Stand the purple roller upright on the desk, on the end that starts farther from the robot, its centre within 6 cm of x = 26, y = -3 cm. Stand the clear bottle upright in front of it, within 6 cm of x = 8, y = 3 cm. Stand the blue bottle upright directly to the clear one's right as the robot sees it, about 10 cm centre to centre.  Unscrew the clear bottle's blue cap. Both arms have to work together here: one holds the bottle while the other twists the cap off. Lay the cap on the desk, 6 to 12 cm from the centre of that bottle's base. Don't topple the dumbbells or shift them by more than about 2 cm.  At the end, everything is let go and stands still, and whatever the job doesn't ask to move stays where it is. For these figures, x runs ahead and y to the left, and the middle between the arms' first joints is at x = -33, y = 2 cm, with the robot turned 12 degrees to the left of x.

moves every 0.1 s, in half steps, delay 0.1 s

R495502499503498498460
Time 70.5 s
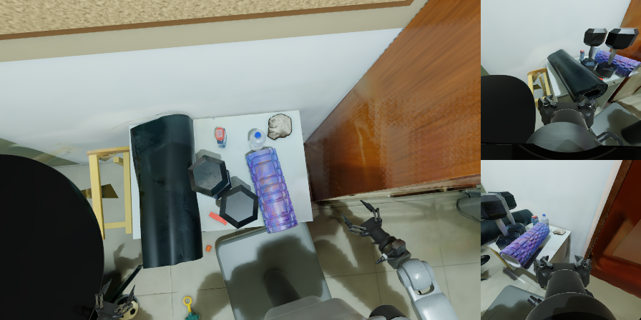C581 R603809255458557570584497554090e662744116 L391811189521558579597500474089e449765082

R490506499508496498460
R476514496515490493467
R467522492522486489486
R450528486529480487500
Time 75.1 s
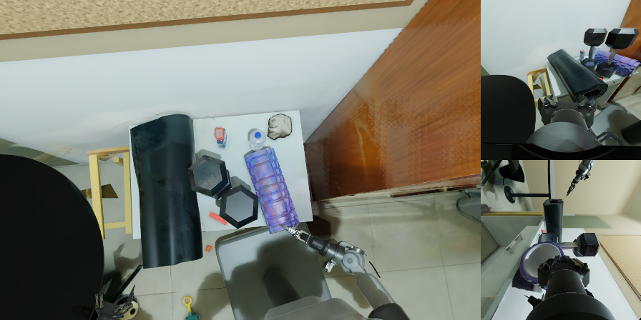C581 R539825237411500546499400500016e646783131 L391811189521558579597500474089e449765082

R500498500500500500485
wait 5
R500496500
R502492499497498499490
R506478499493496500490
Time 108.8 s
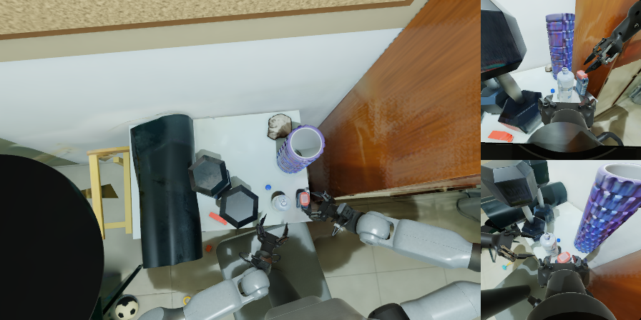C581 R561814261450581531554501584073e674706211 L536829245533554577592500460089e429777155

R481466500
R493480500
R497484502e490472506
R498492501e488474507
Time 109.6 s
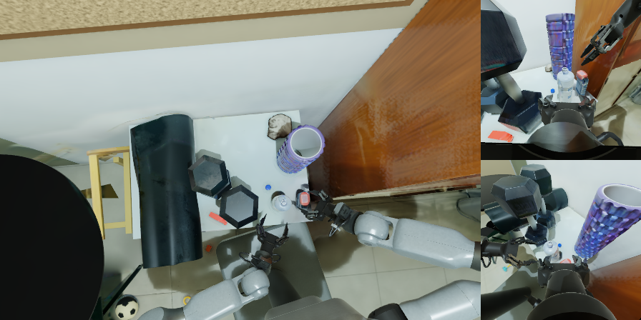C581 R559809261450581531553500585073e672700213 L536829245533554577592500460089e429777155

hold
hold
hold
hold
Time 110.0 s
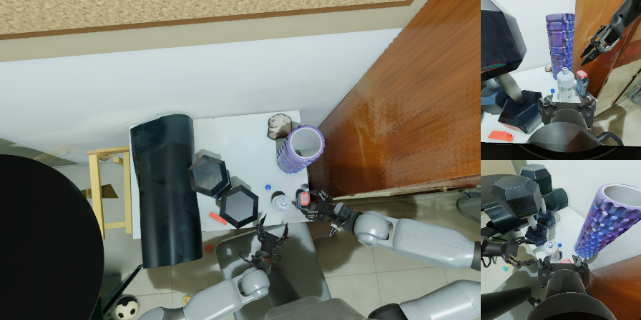C581 R559809261451581531553500585073e672700213 L536829245533554577592500460089e429777155

hold
hold
hold
hold
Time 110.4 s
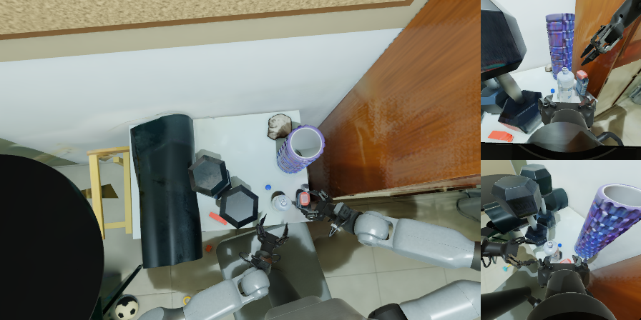C581 R559809261451581531553500585073e672700213 L536829245533554577592500460089e429777155

hold
hold
hold
hold
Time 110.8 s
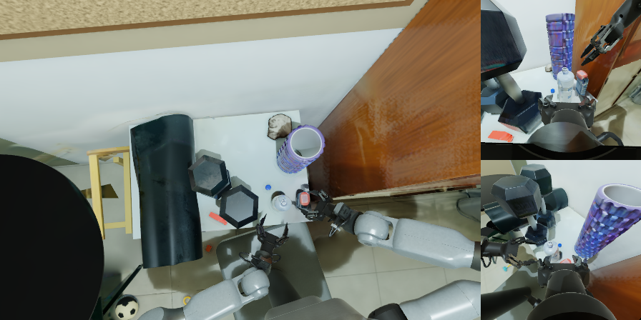C581 R559809261451581531553500585073e672700213 L536829245533554577592500460089e429777155

done
